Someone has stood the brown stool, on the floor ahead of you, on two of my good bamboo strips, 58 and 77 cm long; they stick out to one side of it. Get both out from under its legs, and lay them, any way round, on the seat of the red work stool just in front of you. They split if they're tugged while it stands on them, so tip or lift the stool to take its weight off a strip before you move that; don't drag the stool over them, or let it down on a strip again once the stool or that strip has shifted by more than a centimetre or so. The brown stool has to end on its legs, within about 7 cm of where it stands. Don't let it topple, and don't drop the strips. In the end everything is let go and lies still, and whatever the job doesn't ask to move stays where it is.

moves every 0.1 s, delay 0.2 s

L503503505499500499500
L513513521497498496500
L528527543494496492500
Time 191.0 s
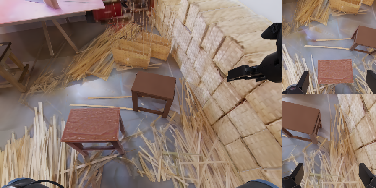C554 R583586326502588548600499499088 L417513327498588548600501501087

L542545566490494488500
L552564583486492485500
L558584596482490482500
L562603603479487480500
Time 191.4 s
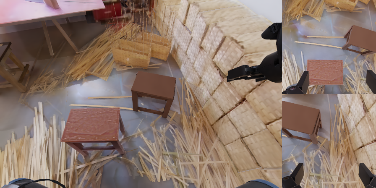C554 R583586326502588548600499499088 L428525344506592540599491507087

L540571567486491487500
L539583567485489486500
L542606573481486483500
L536596564483488485500
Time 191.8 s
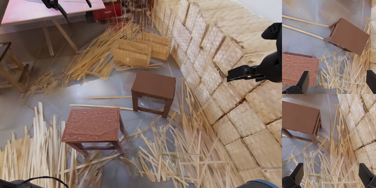C554 R583586326502588548600499499088 L446555375522595521593473524087

L532603556481487486500
L532622555478484484500
L528610548480486486500
L523610536480486486500
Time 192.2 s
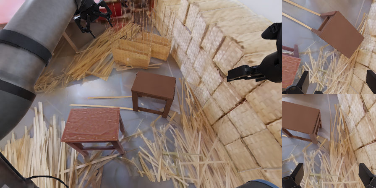C554 R583586326502588548600499499088 L457584394535593508584465540087

L520624531477484485500
L517611526479485487500
L512605515480485487500
L510612507478484487500
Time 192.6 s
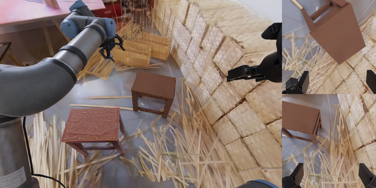C554 R583586326502588548600499499088 L468637413556582489563467570087

L508600506481486488500
L505588498482488490500
L503589492481488490500
L501611486476484487500
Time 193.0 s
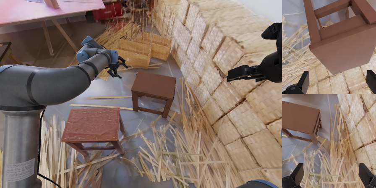C554 R583586326502588548600499499088 L472673416570569482545477586087

L500588484480487489500
L499564485485490492500
L499539490491495496500
L499517495496497498500
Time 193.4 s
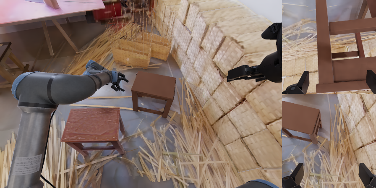C554 R583586326502588548600499499088 L473706412582553479528495596087

L499504499
hold
hold
hold
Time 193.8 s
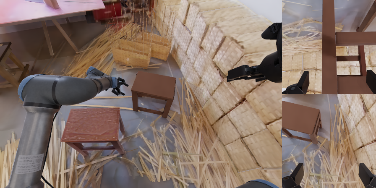C554 R583586326502588548600499499088 L472713410584550479524500597087

L510508497
L533522487
L553534477
L550530476
L527516486
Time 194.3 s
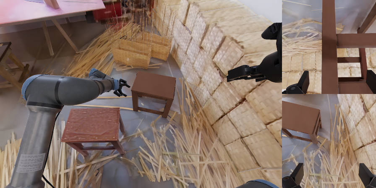C554 R583586326502588548600499499088 L479717407584550480524500597087

L508504495
hold
hold
hold
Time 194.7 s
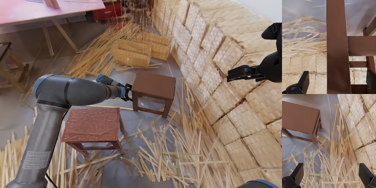C554 R583586326502588548600499499088 L488723403584550479524500597087

hold
L500500500500500500460
L500500500500500500460
L500500500500500500460
L500500500500500500460
L500500500500500500460
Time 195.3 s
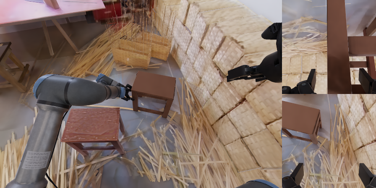C554 R583586326502588548600499499088 L488723403584550479524500597060

L500500500500500500460
L500500500500500500467
L500500500500500500467
L500500500500500500467
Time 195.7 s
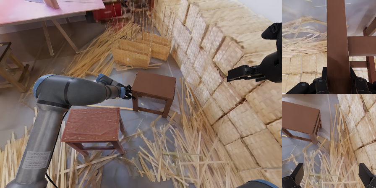C554 R583586326502588548600499499088 L488723403584550479524500597033

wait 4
L501497501
L502494501500500501490
L504490502499500502490
L505487503499500503490
L507485505499500503490
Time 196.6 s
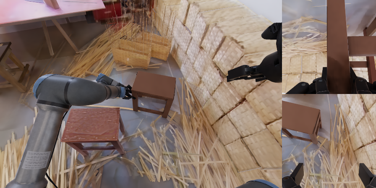C554 R583586326502588548600499499088 L489722403584550479524501597033

L508484506499500503490
L509484507499500503490
L509484506499500504490
L508486506500500503490
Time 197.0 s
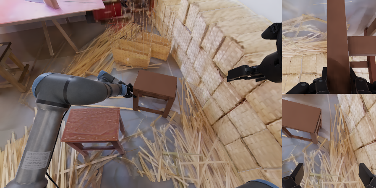C554 R583586326502588548600499499088 L491719403582553478524504597033

L507488505500500502490
L504492504
L503494503
L501496502
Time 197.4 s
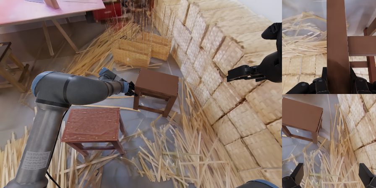C554 R583586326502588548600499499088 L493715405580556477523507597033

L501496502
L501496502
L501496502
L501497502
L500497501
L500498501
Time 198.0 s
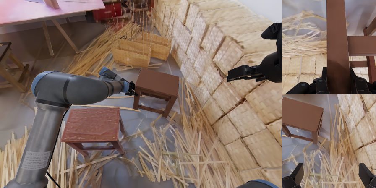C554 R583586326502588548600499499088 L494715405580556477523507597033

hold
hold
hold
L499501502
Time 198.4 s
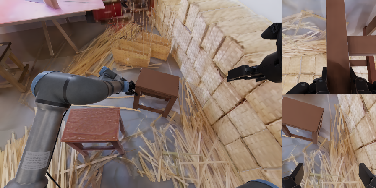C554 R583586326502588548600499499088 L494714405580556477523506597033

L497504508500502500490
L495507515500505500490
L492510519500507499490
L492511519500508499490
L490510518500508498490
L491508515500508498490
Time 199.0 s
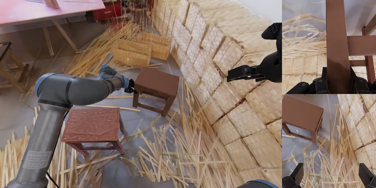C554 R583586326502588548600499499088 L492715411579555473529505596033

L492507510500506498490
L494505506500504499490
L496504502
L497503500
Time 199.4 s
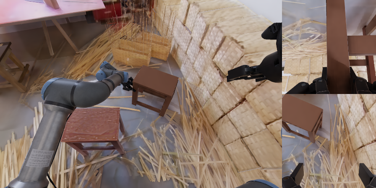C554 R583586326502588548600499499088 L489717416578553466538504593033

L498503499
L498503499
L498503499
L499503499
L499502499
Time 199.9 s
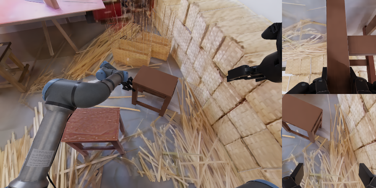C554 R583586326502588548600499499088 L488717417577553466539503592033

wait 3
L499503499
L498505498500500499490
L497507498
L497506498500500498490
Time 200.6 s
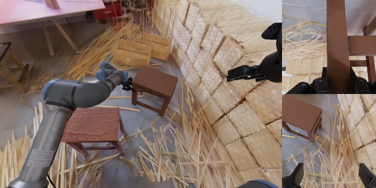C554 R583586326502588548600499499088 L488718417577553466539504592033

L498505498
L500503499
L500503499500500498490
L499504499
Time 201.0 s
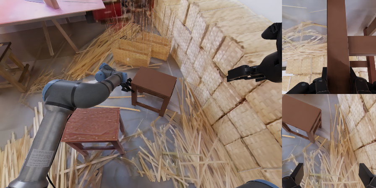C554 R583586326502588548600499499088 L486720416578552466539503592033

L499504499
L500503499
L500503499
L500503499500500499490
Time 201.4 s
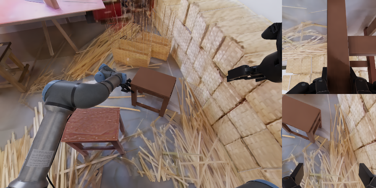C554 R583586326502588548600499499088 L486721416579551466538502592033

L500503499
L501502499
L501502500
L501503500501500499490
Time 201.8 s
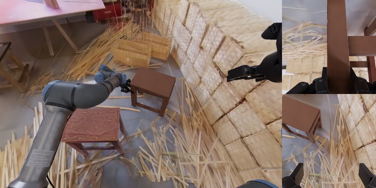C554 R583586326502588548600499499088 L485722416579550466538502592033

L500503499
L500502499
L500501499500500499490
L500501500
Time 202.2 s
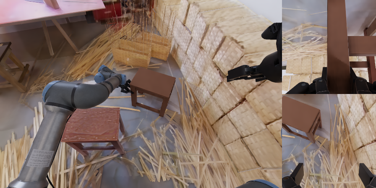C554 R583586326502588548600499499088 L485723415580550466538501592033

L500502500
L500502500500500499490
L500501500
hold
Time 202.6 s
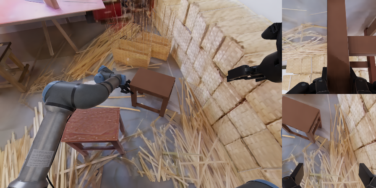C554 R583586326502588548600499499088 L485724415580550466538501592033

hold
hold
hold
L501500501501500499523
L501500501501500499523
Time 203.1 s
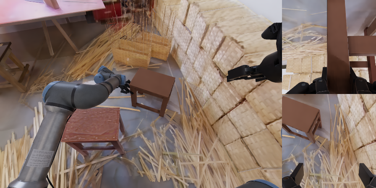C554 R583586326502588548600499499088 L484724415580549466538501592033

L497498503501500499523
L492497503500501500516
L489495504
L489496504
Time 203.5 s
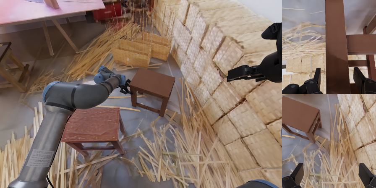C554 R583586326502588548600499499088 L484723416581548467538500592055

L492497503
L492497503
L493497502
L492497503
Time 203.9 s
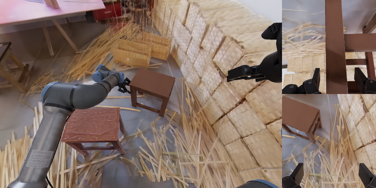C554 R583586326502588548600499499088 L481721417581548466539500592056

L494497503
L494498502
L494499501
L494499501
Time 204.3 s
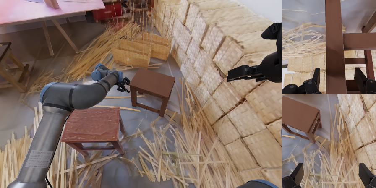C554 R583586326502588548600499499088 L479720418581548466539500592056

L495498502
L496499501
L496499501
L496500501
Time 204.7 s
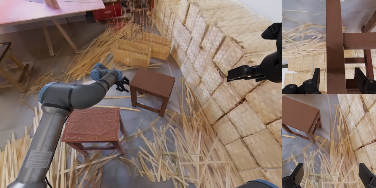C554 R583586326502588548600499499088 L477719419581548466539500592056

L496499501
L497500501
L497500501
L497499501
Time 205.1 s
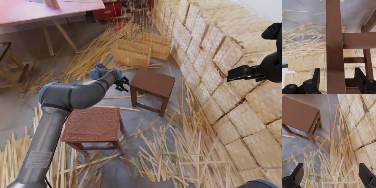C554 R583586326502588548600499499088 L476719419581548466539500592056

L497500501
L497500501
L497499501
L496500500
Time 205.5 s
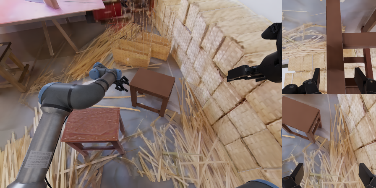C554 R583586326502588548600499499088 L476718419581548466539500592056

L496500500
L496499501
L498499501
hold
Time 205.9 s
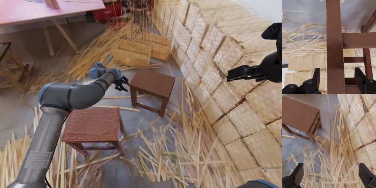C554 R583586326502588548600499499088 L475718420581548466539500592056

hold
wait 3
L495506499501499502500
L483520498502499506500
L466538496503499511500
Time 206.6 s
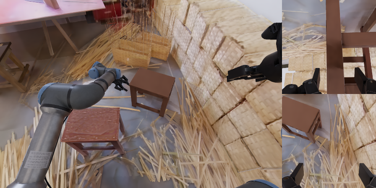C554 R583586326502588548600499499088 L474718420581549466539499592056

L448554496504498517500
L433569494505496522500
L421575494506493525500
L412576494507491527500
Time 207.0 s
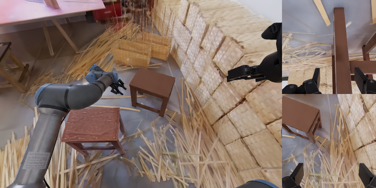C554 R583586326502588548600499499088 L461732418572562470537502593056

L407572493507488528500
L408564493507487527500
L414552492507486525500
L425540492507487521500
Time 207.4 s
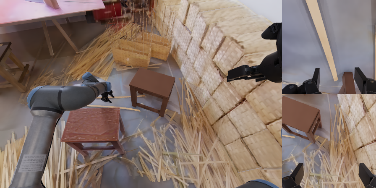C554 R583586326502588548600499499088 L429759416550585484525504597056

L441528493506489516500
L463515496504493510500
L484507498501497504500
L496502499
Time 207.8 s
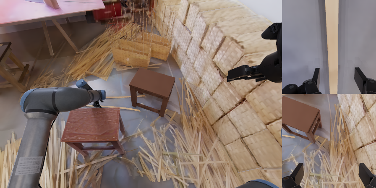C554 R583586326502588548600499499088 L403773413528596497509500600056

hold
hold
hold
L500500500500500500474
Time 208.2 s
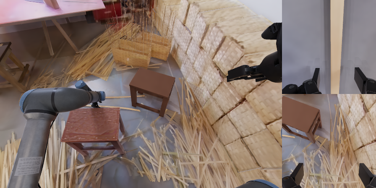C554 R583586326502588548600499499088 L401774413526597498507500600056

L500501500500500500474
L500502500500500501476
L500503500500500501492
L500503500
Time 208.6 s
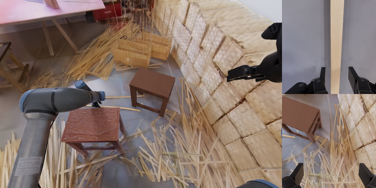C554 R583586326502588548600499499088 L401774413526597498507500600034

L502503499
L501502500
L501502500
L501503500
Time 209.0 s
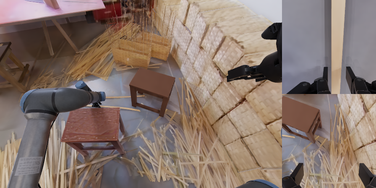C554 R583586326502588548600499499088 L401775413525597498507500600030

L501503500
L501502501
L501502500
L501503500
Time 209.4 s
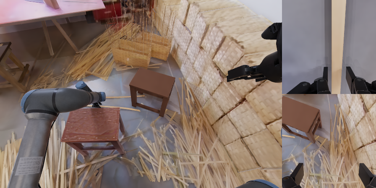C554 R583586326502588548600499499088 L401776412525597498507500600030

L501503500
L501503500
L501502501
L501502500
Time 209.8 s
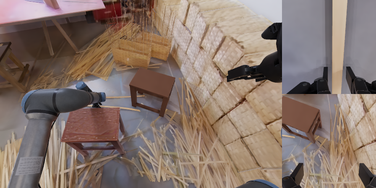C554 R583586326502588548600499499088 L401777412525597498507500600030

L501502501
L501502501
L501503500
L501502500
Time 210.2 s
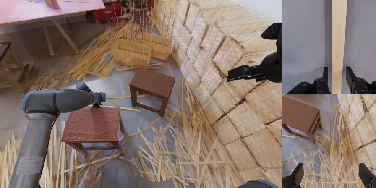C554 R583586326502588548600499499088 L401778412525597498507500600030

L501503500
L501503500
L501503500
L500500500
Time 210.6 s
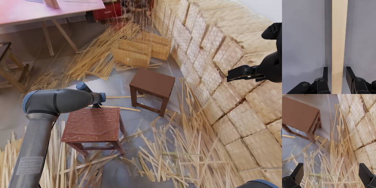C554 R583586326502588548600499499088 L401779412525597498507500600030

hold
L500499499
L500498499
L500497500
L500496501
L500497501
L500497502
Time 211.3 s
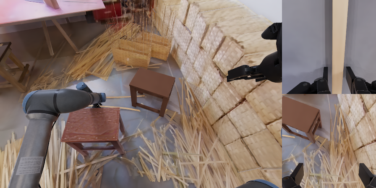C554 R583586326502588548600499499088 L401779412525597498507500600030

L500498501500500500470
L500498501500500500470
L500498501500500500472
L500499501501500500484
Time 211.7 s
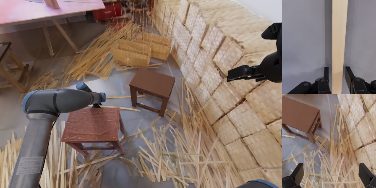C554 R583586326502588548600499499088 L401778412525597497507501600022

L500499501501500500484
L500500500500500500484
hold
hold
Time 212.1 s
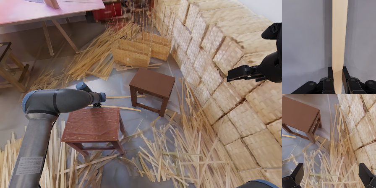C554 R583586326502588548600499499088 L401778413525597498507500600016

hold
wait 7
L498496499
L497492497
L493484494
